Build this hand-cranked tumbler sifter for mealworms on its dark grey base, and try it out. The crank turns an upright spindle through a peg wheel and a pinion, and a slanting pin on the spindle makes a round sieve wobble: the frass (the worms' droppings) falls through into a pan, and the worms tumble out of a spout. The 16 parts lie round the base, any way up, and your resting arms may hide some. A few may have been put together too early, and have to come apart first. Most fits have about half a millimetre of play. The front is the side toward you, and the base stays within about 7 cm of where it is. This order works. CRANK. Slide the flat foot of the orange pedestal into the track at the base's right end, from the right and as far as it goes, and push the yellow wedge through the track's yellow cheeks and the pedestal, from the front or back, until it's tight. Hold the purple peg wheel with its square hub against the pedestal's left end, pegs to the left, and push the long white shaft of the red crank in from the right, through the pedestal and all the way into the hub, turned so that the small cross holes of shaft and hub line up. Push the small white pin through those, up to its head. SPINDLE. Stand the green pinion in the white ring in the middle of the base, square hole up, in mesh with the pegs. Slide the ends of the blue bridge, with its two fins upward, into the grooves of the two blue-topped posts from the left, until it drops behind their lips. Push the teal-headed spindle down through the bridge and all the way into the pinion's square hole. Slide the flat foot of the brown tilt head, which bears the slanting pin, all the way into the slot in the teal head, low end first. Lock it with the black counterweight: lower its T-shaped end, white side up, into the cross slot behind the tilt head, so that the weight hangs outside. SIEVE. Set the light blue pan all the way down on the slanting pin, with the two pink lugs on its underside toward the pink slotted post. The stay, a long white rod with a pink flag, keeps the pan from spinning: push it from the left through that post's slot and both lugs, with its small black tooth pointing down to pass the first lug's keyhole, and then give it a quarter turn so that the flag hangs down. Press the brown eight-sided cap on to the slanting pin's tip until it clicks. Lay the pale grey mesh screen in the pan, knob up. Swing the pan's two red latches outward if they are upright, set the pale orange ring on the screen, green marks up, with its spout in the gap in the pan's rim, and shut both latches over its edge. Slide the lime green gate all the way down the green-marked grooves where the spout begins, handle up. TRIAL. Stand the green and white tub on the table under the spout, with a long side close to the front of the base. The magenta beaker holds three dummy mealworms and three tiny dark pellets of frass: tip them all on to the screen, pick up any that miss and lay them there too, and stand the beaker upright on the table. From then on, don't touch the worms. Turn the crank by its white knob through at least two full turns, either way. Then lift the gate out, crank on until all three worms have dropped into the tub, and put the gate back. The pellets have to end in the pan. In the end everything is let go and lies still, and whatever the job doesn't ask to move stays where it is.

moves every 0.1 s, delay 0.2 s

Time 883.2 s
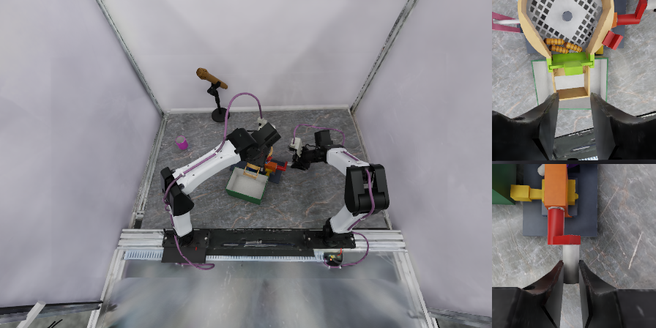C560 R543726381426563526533501594018 L503687361513583554591510461036

L500502502509497508500
L501502502509497508500
L500502502509497507500
L500499502507497505500
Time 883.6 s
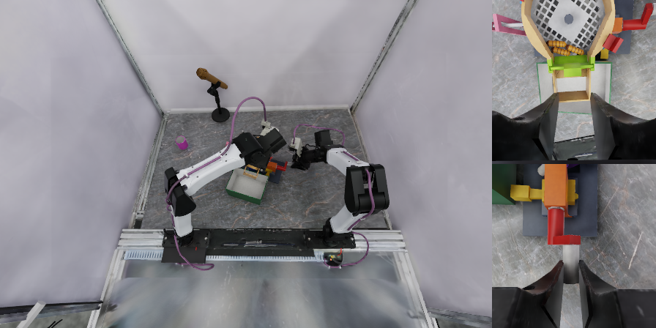C560 R543726381426563526533501594018 L504687361508580560591518463036

L500495501505498503500
L498494502504498502500
L497494503504498502500
L497494503504498502500
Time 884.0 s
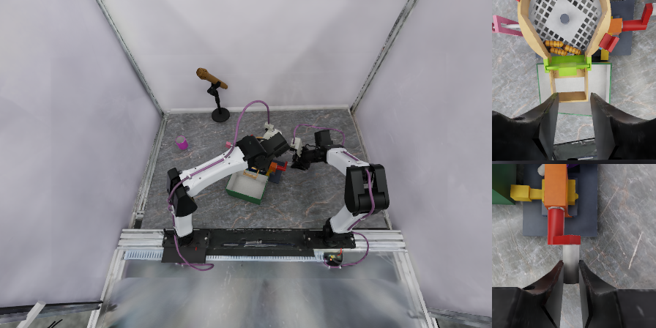C560 R543726381426563526533501594018 L505688360506578562591521464036

L497494503504498502500
L497494503504498502500
L497494503504498502500
L497494503503498502500
L498495502502498501500
L498496501
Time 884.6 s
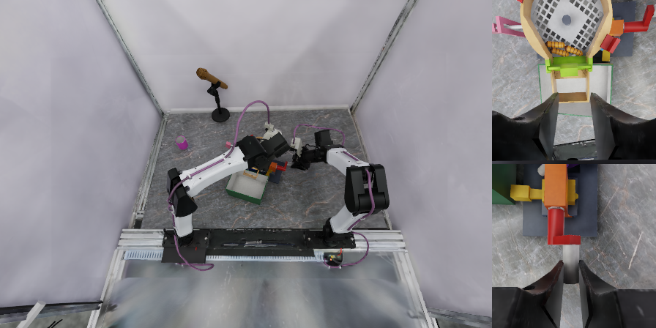C560 R543726381426563526533501594018 L505688360505577563591523465036

L498498500
hold
hold
hold
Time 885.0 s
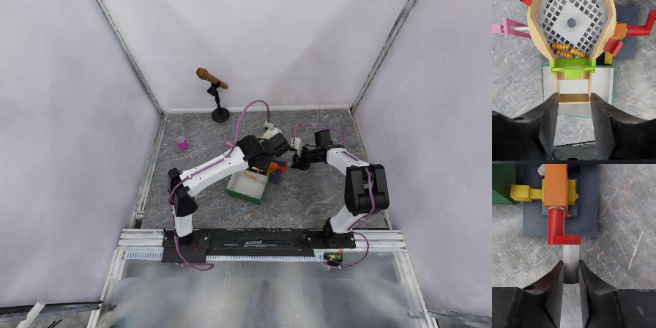C560 R543726381426563526533501594018 L504686361504576565591524466036

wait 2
L498502505501500499500
L495503510
L496510513
L497516514500501500500
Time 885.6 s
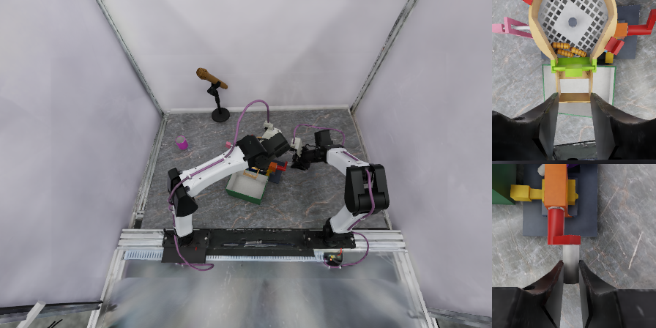C560 R543726381426563526533501594018 L504686361504576565591524467036

L497518514
L499515513499502499500
L501513510
L501513509
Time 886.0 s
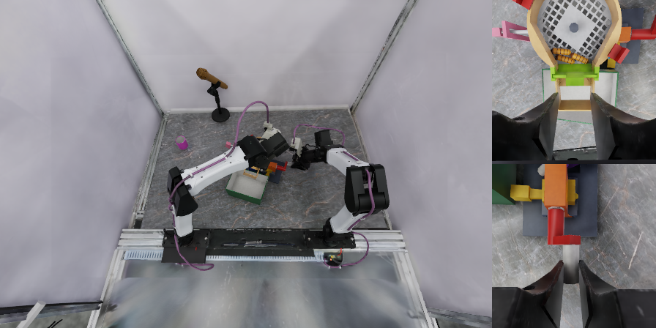C560 R543726381426563526533501594018 L504690364503576565591525467036

L500514508498502499500
L500515508497502499500
L499516508497502500500
L500514506497502500500
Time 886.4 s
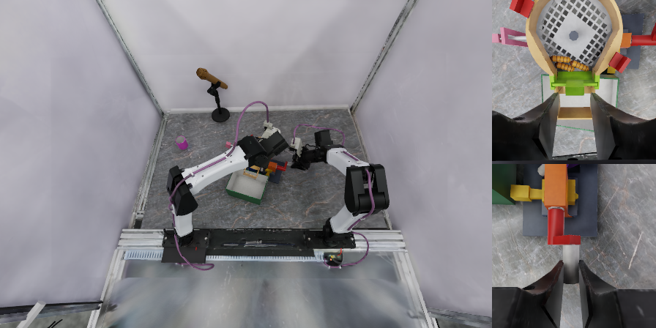C560 R543726381426563526533501594018 L504691366504575566591524467036

L500512503498501500500
L501511501499500500500
L500510501
L499510501
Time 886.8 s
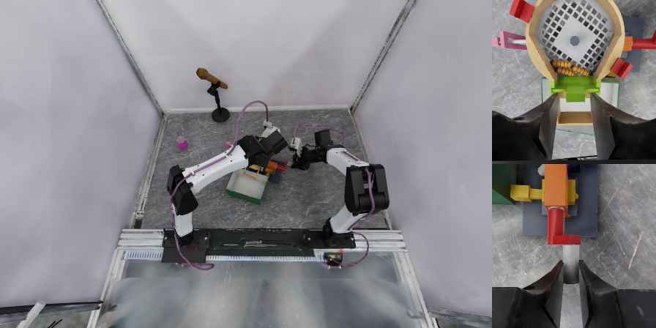C560 R543726381426563526533501594018 L504692368504575566591524467036

L498510502
L498510502
L498510501
L499508501
L500504501
hold
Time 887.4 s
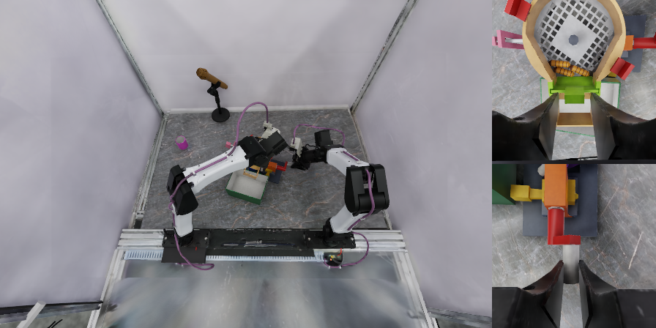C560 R543726381426563526533501594018 L504694368503575566591524467036

hold
hold
hold
hold
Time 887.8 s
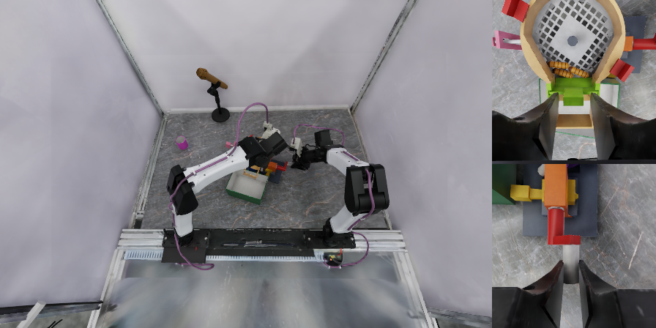C560 R543726381426563526533501594018 L504694368504575566592524468036

hold
L500501499499501500479
L499501499499501500479
L499500499500500500485
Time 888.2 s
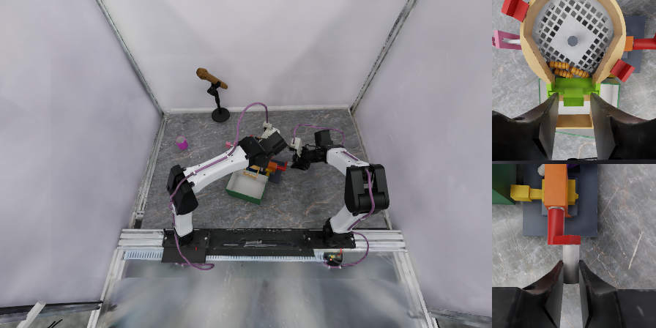C560 R543726381426563526533501594018 L504694368504575566592523467033

L499500499500500500493
L500500499500500500493
L500499499500500500493
L500499499
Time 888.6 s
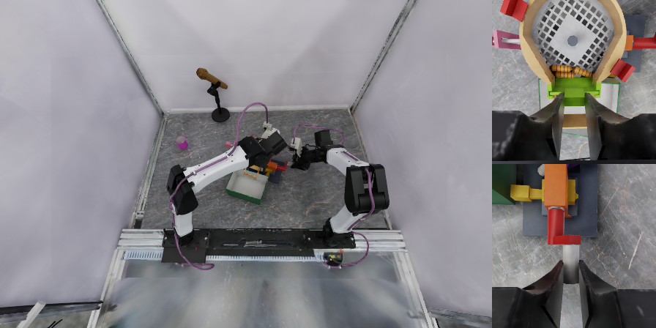C560 R543726381426563526533501594018 L504695368504576565592523467022

L499500500
hold
L499500500
L501497499
L502494498
L503491498500500499490
L503490497
L504488497
L504487496501500498490
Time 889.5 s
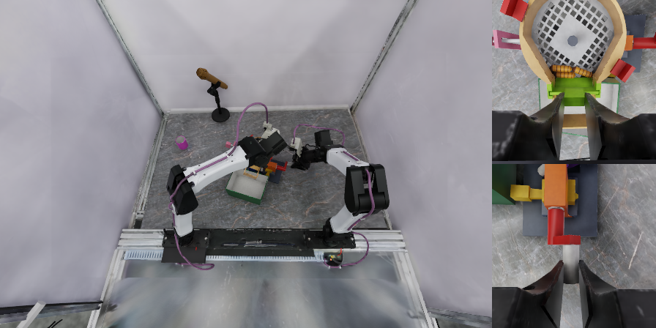C560 R543726381426563526533501594018 L504695368504576565592523467022

L504487497
L505487497501499498504
L505486497
L505485497501499499490
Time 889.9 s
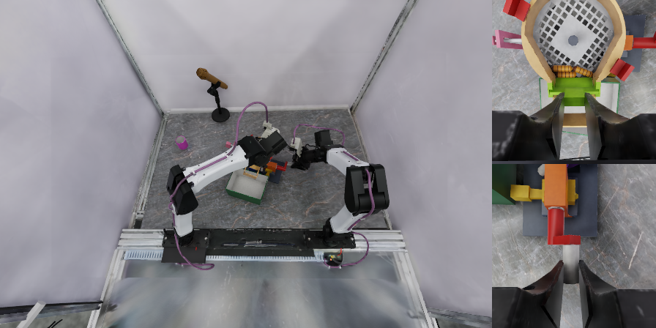C560 R543726381426563526533501594018 L504694368504576565592523467022

L504484496
L504484496502499500490
L504486496502500500504
L504485496
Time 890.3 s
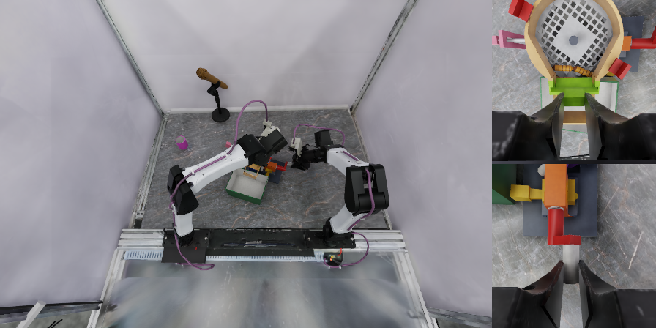C560 R543726381426563526533501594018 L504691368504576565592523468022

L504484497502499500490
L504485497
L504485497
L503485497
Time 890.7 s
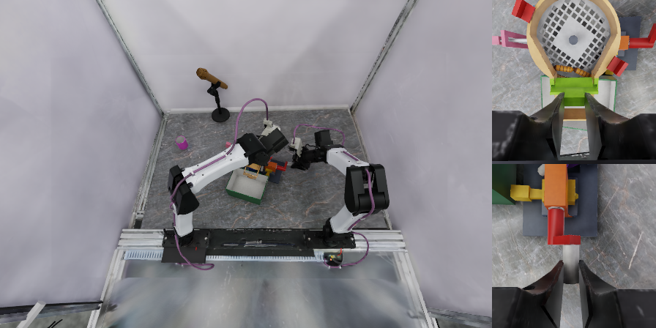C560 R543726381426563526533501594018 L505689367505576565592522467022

L504486497502499500504
L504485497
L504485497503499500490
L504486498503499500490
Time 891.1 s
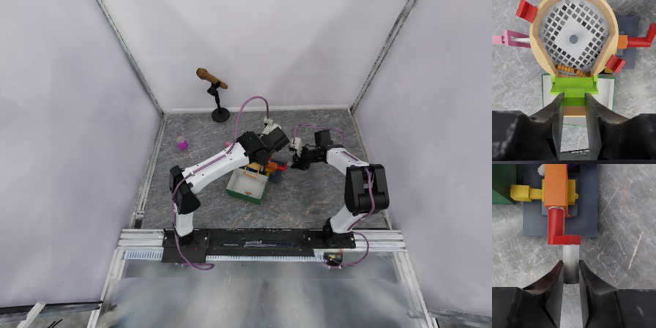C560 R543726381426563526533501594018 L505687366505576565592522467022

L504485498503499500490
L504484498503499500504
L504485499503499500500
L503490499502499500490
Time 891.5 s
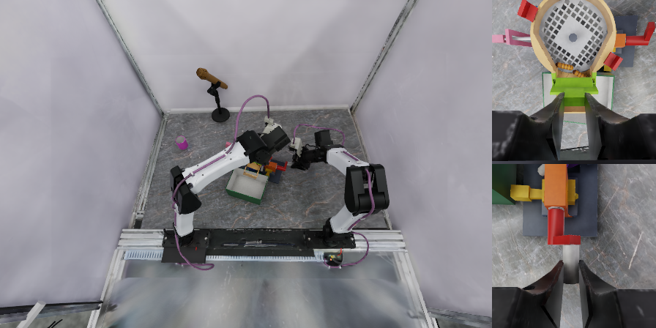C560 R543726381426563526533501594018 L505686366505576564592522467022

L502496500501500501490
L502500500
L503500500501500501504
L503499500
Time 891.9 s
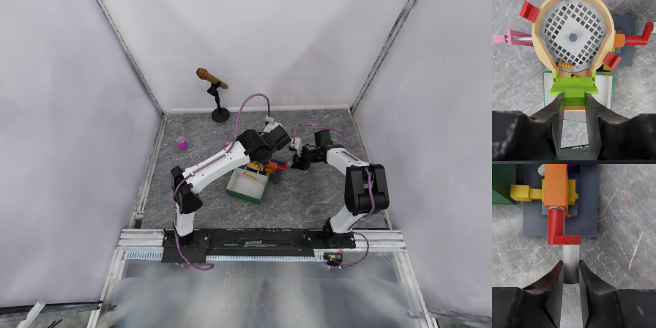C560 R543726381426563526533501594018 L505684365505576564592522467022

L503499500501500501490
L503499500
L503499500
L503499500
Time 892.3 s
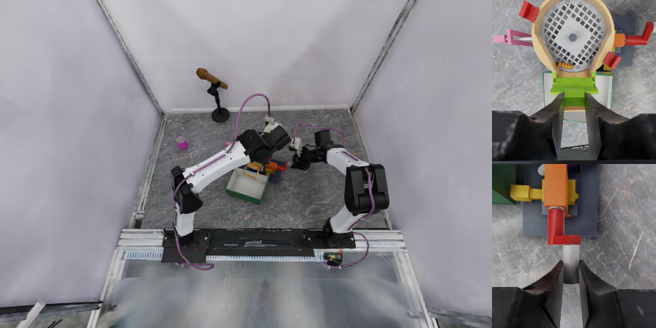C560 R543726381426563526533501594018 L505685365505576564592523467022

L502498500501500500504
L502496500
L501494500502500499490
L501494501
